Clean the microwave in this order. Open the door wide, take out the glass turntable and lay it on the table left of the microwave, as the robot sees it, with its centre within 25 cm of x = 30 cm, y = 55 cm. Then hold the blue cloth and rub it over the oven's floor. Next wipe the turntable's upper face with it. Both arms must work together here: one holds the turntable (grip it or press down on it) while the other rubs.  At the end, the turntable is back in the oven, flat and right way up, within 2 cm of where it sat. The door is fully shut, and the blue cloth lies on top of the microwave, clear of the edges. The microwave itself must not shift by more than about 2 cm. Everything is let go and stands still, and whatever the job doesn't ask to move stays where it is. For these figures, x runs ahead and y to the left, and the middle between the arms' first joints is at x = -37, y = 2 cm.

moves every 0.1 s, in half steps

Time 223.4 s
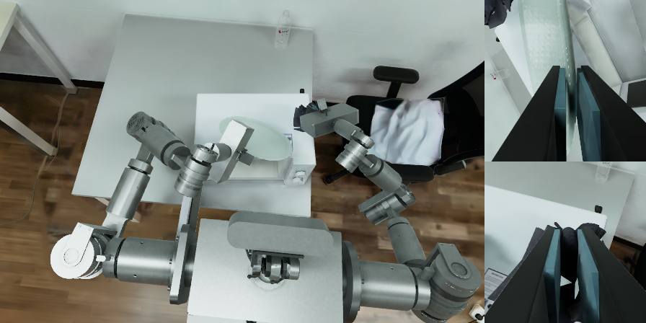C568 R559733395472565570594503535009e620726316 L504708343524589538455545423006e443677347

R383512520502498498492 L486502441471468513496e517428486
R383514520504498498492 L476506438467470513496
R401514514 L481518434465478512496
R417516513502498498492 L487528435467482507496e496486498
R444526502 L491544453475486507496e482494504
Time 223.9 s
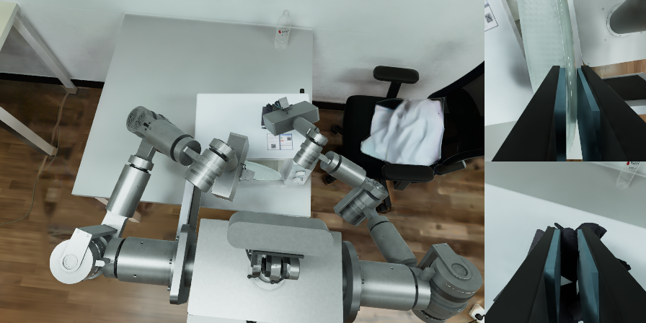C568 R533738399471564571593500537009e601724318 L500713326508599513472515405006e446669346

R465538492 L489556475481486508496
R486544485 L497580490489486507496
R500542484 L506598501497488506496e496540504
R505536485e523512494 L515610513502488504496e500536502
R507536485e526510495 L519620528510484503496
